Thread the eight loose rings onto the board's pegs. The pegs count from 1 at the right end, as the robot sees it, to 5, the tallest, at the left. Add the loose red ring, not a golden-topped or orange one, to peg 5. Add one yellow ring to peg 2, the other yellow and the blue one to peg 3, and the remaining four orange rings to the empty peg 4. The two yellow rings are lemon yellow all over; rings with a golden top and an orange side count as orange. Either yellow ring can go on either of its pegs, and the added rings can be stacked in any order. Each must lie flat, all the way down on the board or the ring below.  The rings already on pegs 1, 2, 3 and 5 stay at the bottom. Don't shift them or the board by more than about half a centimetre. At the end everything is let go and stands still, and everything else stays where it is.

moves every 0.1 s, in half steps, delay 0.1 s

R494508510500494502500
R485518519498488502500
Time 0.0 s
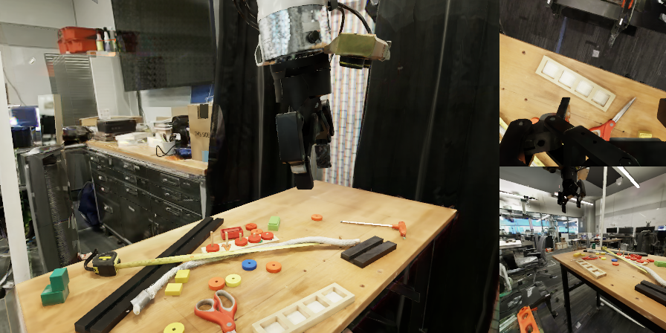C513 R524532351517598501451510413082e617462293

R472534539498476504491
R461548554498468506491
R455558568498462506479
R452562574498460506487
R455556568498462506488
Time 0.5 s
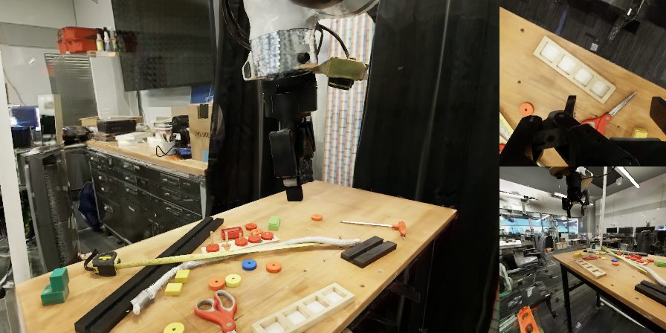C513 R519538358514599502464507407066e613461296

R453556568498462506488
R453554568498460506491
R453550566498462506491
R450552570498460506500
R446552571500460506500
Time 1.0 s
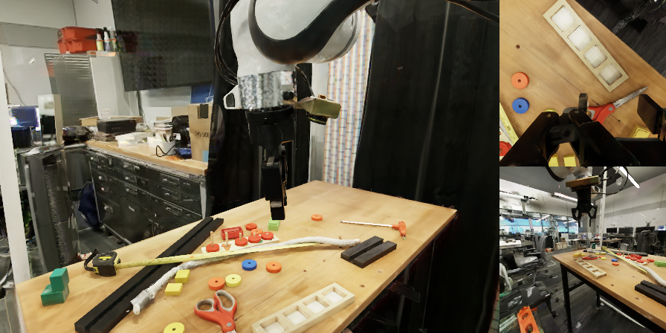C513 R511550368510600502486503401050e605460304

R446552571500460506500
R444556573500462506500
R444558573500462504500
R442558575500462506500
R455542560500472504500
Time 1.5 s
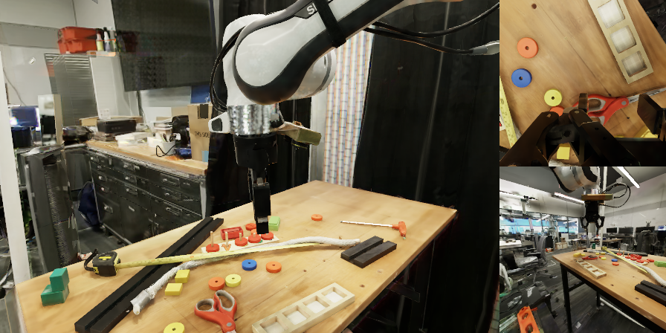C513 R504561379505600502508501400050e596461313

R455542560500472504500
R453546562500472504500
R453546564500472506500
R451556568498472506500
R453560568498474506500
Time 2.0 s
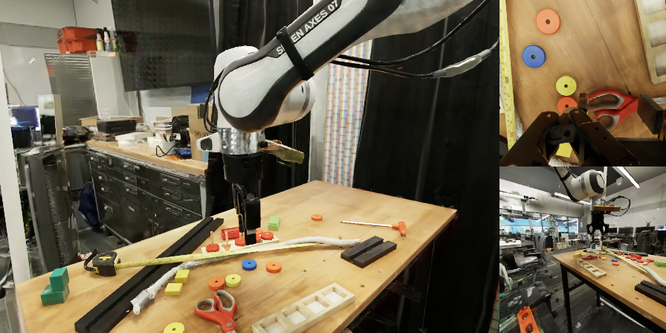C513 R497570387503600501525501403050e588464321

R459550556498480506500
R461546550498484506500
R464538542498488506500
R468532536500490506500
R472520531500492506500
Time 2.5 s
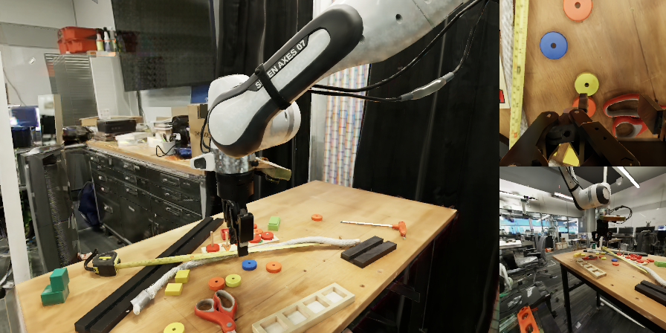C513 R492580395502600501535500406050e580468329

R479518525500494504500
R481516523500494504500
R483516521500496504500
R485516521
R487512521
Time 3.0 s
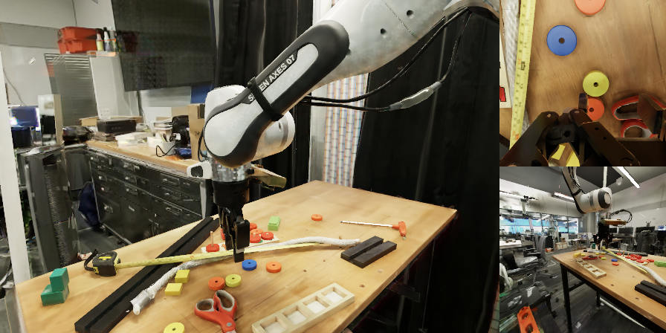C513 R490585397502600500537500407050e577470331

R487512519
R489514519
R489512517
R491506516
R491502516
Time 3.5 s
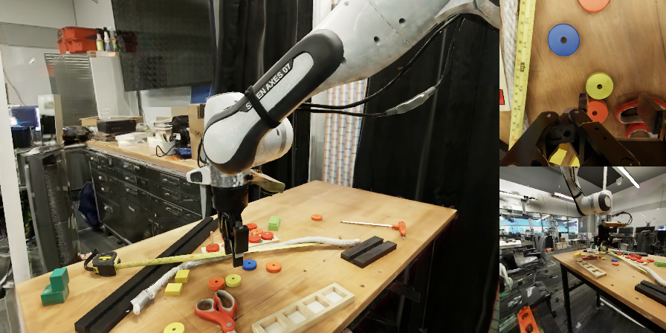C513 R489588397502600500537500407050e575471333

R491498516
R491496516
R491496516
R493498514
R496500508
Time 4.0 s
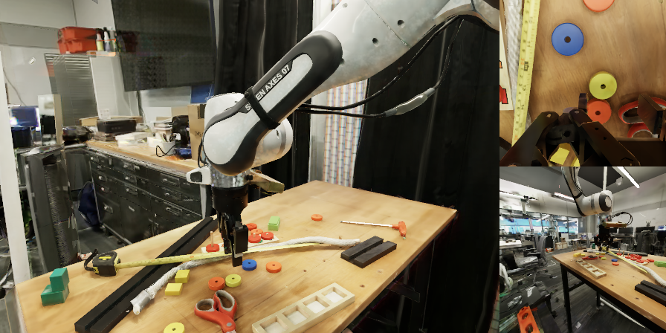C513 R489588398501600501538500407050e575471333

R496502504
hold
hold
hold
hold
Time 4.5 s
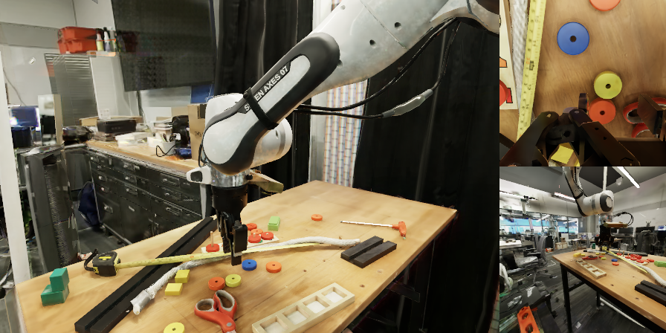C513 R488588400500600501538501408050e574472334

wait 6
R500516496
R500532496
R500546496
R500552494
R502550494
R502534494
R502526494
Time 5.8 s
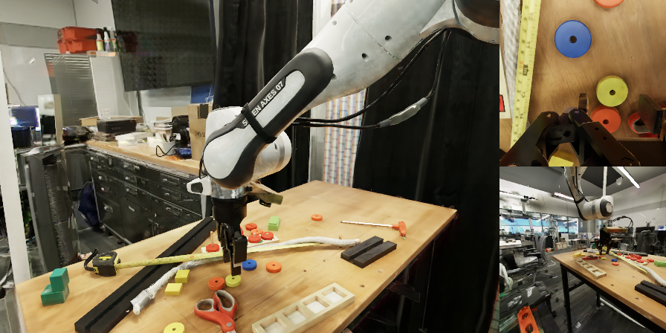C513 R488595400500600500538500408050e572473336

R502522494
R504522494
R504518494
R504518494
R504518494
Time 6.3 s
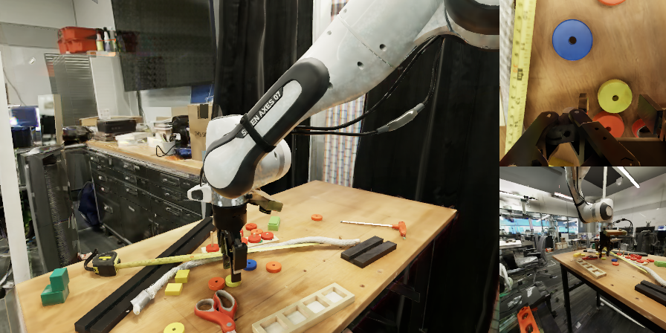C513 R488598400500600500538500408050e571474337

R504516494
R504514494
R504512494
R504510494
R504508494
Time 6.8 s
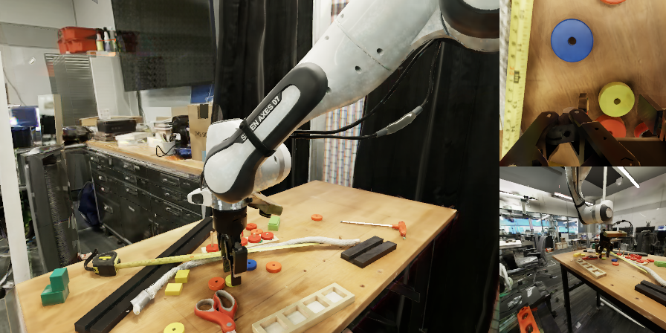C513 R488600400500600500538500407050e570475338

R504506494
R504506494
R504504494
R504504494
R504502496
hold
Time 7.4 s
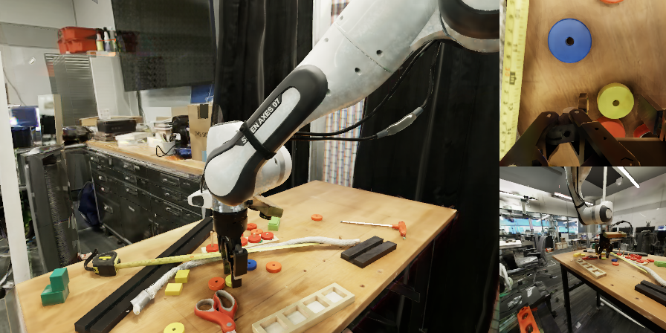C513 R488601399500600500538500408050e570475338

hold
R502496500
R502496500
R502496500
R502496500
R502496500
R502496500
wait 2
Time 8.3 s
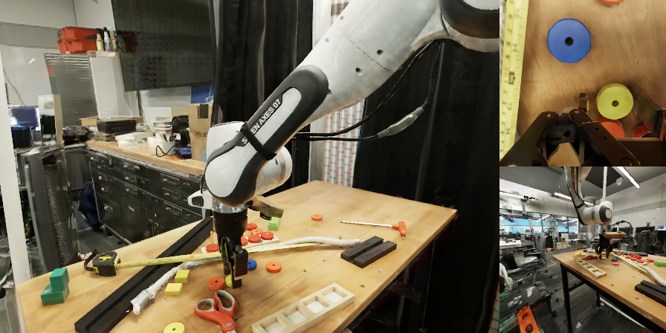C513 R488601399500600501538501408050e570475337

hold
R502502498498500500460
R500502498498498500460
R500502500498498500460
R500502500500498500461
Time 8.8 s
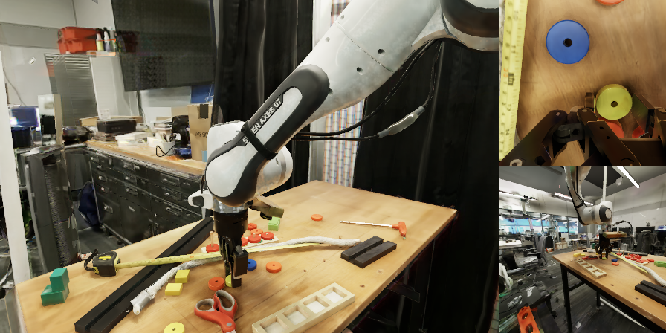C513 R488601399500600501538501408037e570475337

R500502500498498500465
R500502500498498500465
R502498500500498500465
R506496500
R508492502
R510488503
R510470503
R510456503
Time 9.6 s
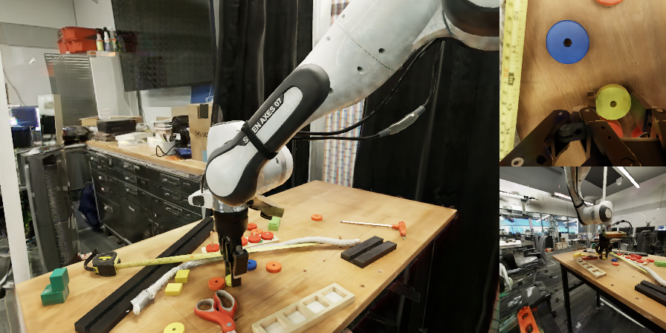C513 R488600399500600501538501408035e571474337

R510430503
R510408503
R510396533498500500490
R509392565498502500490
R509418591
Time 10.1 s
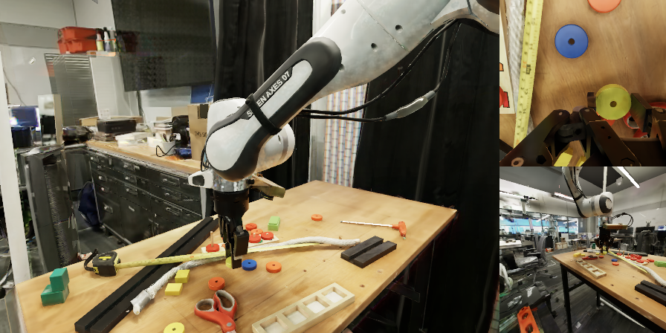C513 R489588400499600502538502407035e575471334

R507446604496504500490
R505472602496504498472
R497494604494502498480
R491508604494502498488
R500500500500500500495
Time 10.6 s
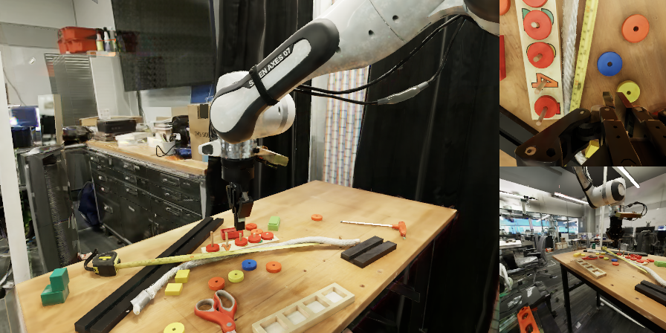C513 R493576417500600502535502406003e576472337

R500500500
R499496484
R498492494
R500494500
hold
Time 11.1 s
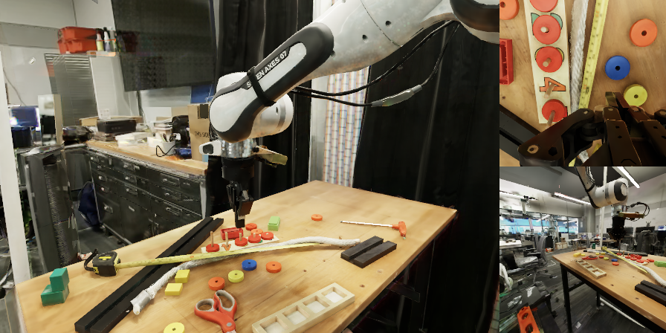C513 R493577418500600502535502406000e575473339

hold
hold
R500500500500502500540
R500500500500502500540
R500500502500502500540
R500498502500502500539
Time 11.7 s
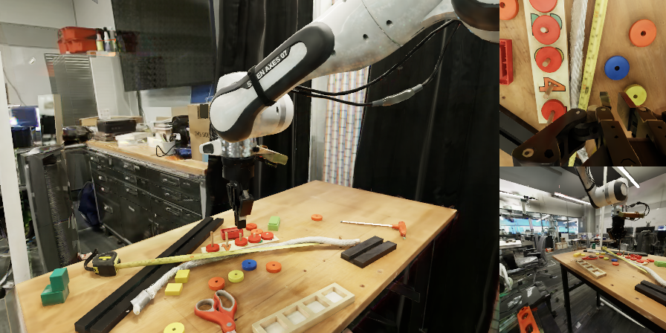C513 R493577418500600502535502406015e575473338

R497494486500500500530
R492490468500500502521
R487498439498500502513
R484506423
R485510431
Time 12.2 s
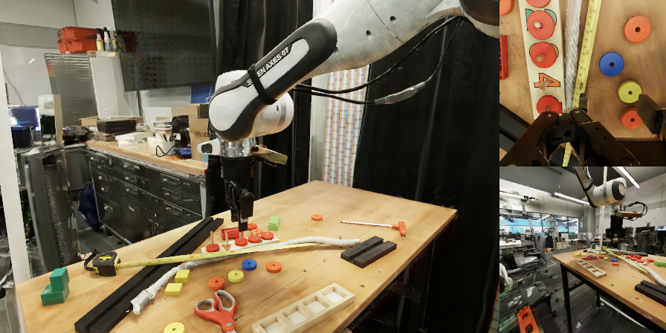C513 R492576415500600502535502407050e576472337

R487520441
R490528453
R494532462
R493526472
R495522480
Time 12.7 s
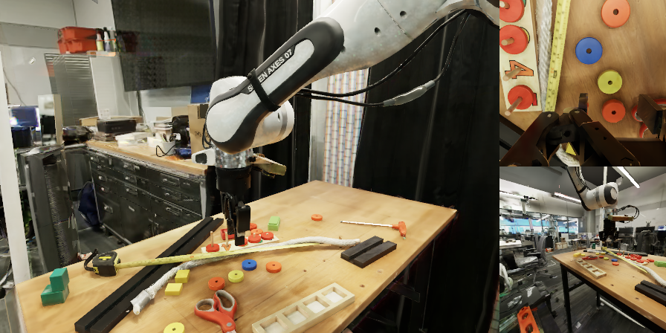C513 R490580405500600502536502407050e577470333

R493520486
R493520488
R493520490
R491518490
R490518492
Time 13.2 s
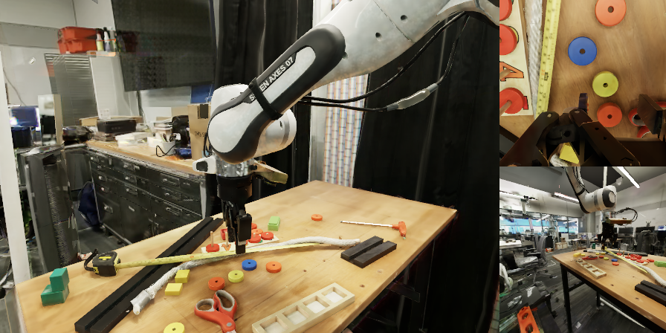C513 R491584404500600502536502407050e577470333

R488520493
R488520495
R488516497
R486514497
R486512499
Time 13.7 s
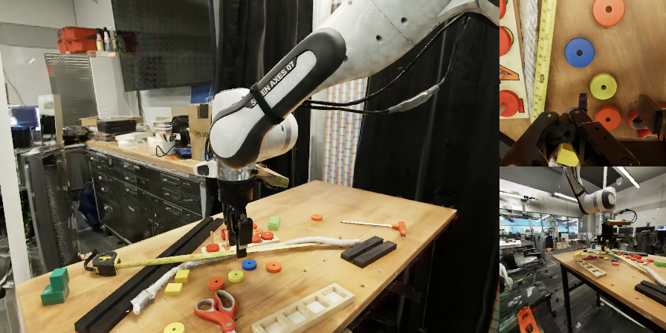C513 R491585403500600502535502407050e576470333

R486510499
R486510499
R486510499
R486510499
R490506501
R492502504
R494498506
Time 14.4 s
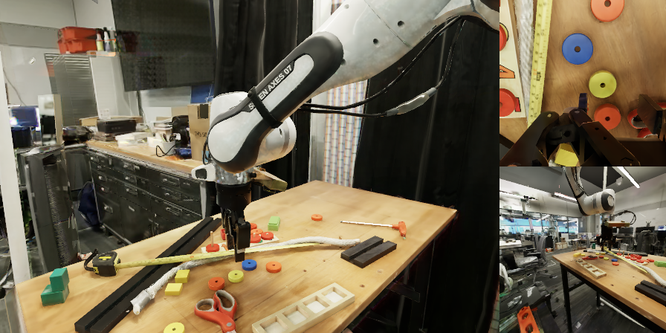C513 R490587402500600502535502406050e576471334

R498496506
R500496502
hold
R502500496
R504500496
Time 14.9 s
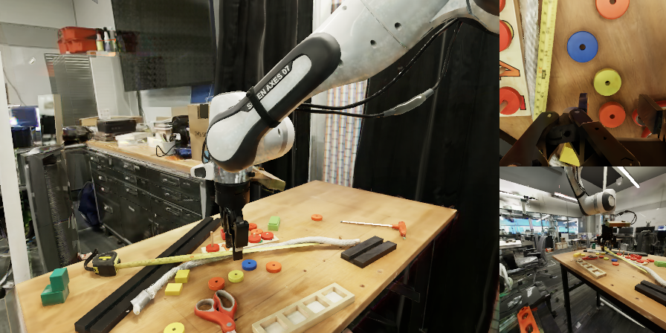C513 R489587403499600502534502406050e575471334

R504500496
R504500498
R504500498
R504500498
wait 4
R500516500
R500532500
R500548500
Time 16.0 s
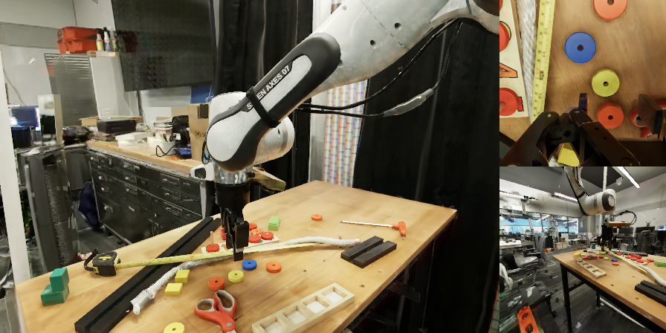C513 R490587403500600501534501406050e575472335

R498554502
R496550504
R496536504
R496528504
R498522504
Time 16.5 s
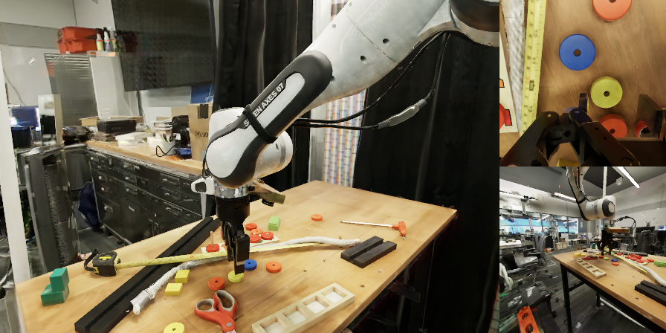C513 R490595402501600500534499406050e572474337

R498522504
R498520504
R498520504
R498520504
R498518504
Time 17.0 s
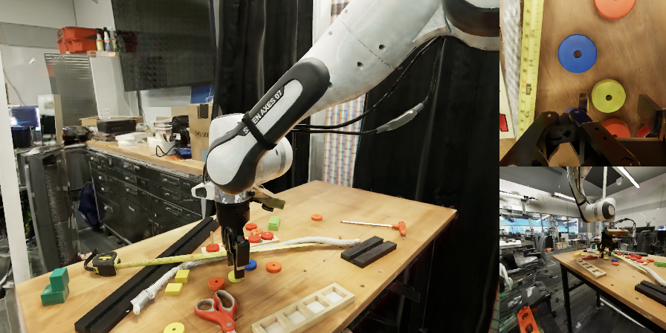C513 R490598402501600499534499406050e571475338

R500516504
R500514504
R500510504
R498508504
R498506504
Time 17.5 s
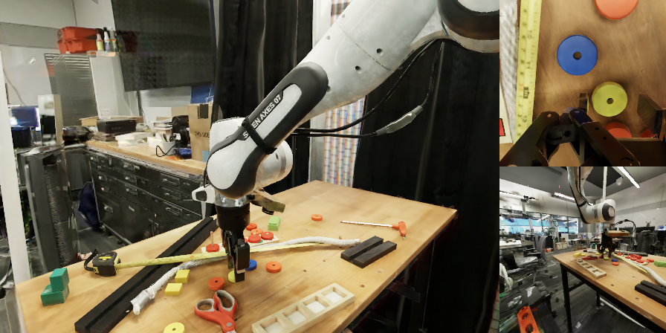C513 R490600402501600499534499406050e571475339

R498506504
R500506502
R502504502
hold
hold
